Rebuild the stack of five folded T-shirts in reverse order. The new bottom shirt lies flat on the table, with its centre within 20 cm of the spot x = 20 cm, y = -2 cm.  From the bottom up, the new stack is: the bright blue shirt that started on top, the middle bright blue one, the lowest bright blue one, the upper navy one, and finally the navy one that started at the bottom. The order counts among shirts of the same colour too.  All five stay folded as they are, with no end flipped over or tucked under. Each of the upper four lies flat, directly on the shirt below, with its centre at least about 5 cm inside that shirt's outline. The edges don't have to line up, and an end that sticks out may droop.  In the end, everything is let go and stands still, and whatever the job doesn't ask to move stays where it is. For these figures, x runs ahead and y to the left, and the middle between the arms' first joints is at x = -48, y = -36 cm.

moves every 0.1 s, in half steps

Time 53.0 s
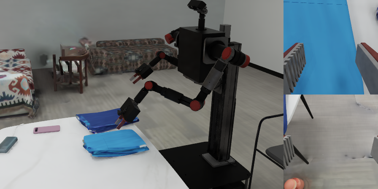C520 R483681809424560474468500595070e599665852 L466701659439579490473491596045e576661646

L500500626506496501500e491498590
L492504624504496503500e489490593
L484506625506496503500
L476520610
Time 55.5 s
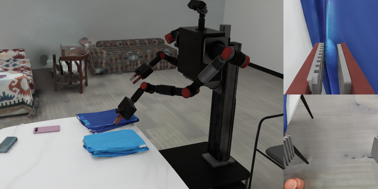C520 R483681809424560474468500595070e599665852 L460715697439579491470487594010e568652669

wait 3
L501484494
L502468490
L504446472492502499491
L508430453485504495491
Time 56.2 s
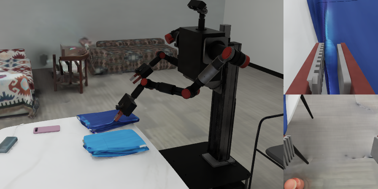C520 R483681809424560474468500595070e599665852 L461706693440579489471491595010e568653667

L509426431479504493491
L512426415473504492491
L512420415473504492491
L511414421473504492491
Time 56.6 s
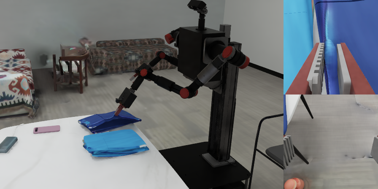C520 R483681809424560474468500595070e599665852 L464690676444579476475512596010e565650661

L510410425473504494491
L510410425475504494491
L512422415471504491491
L513436405469506489491
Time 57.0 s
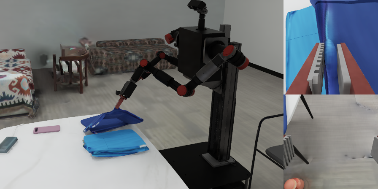C520 R483681809424560474468500595070e599665852 L466673659448576462481533592010e561645653

L515470393485504495491
L516498387
L519518384506498501491
L518524387510498502491
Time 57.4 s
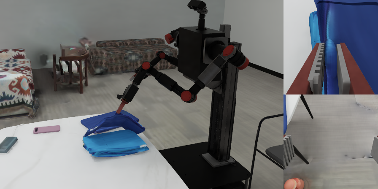C520 R483681809424560474468500595070e599665852 L470672636448576462482534592010e565649639

L516554403517498505491e556544444
L513580419525500508491e566552454
L513598433527500506491
L512602441527500506491
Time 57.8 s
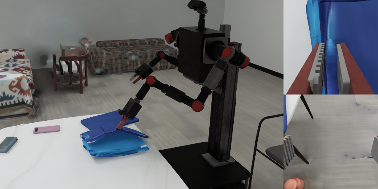C520 R483681809424560474468500595070e599665852 L472689619443579475480516597010e577658629

L510596451525500506492
L509590455523498506492
L507566469517498505492
L505544481512500504492
